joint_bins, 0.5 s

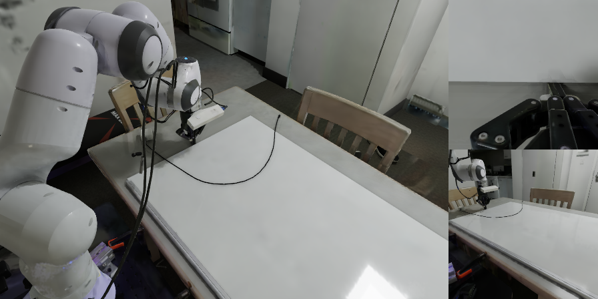R joints 27 43 5 -104 -6 148 -56, 550 342 13, 2 2 -100, -100 -1 -2, 0. Camera 54 -450 793, 48 58 -66, 77 -64 0

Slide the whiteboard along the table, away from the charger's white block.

120 123 128 118 127 132 122 0
